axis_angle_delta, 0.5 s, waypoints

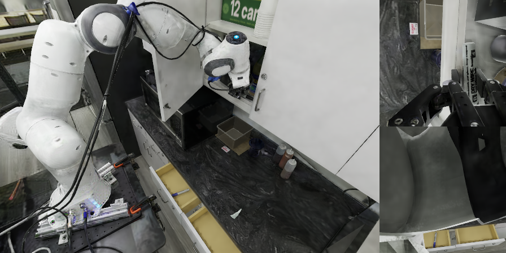R 771 24 527, 41 17 -89, 89 12 44, 26. Camera 144 -528 1036, 38 64 -67, 85 -52 -1

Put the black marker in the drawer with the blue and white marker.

position: -0.4 0.0 0.4; rotation: -0.65 0.76 0.03 0.6; gripper: 2.1
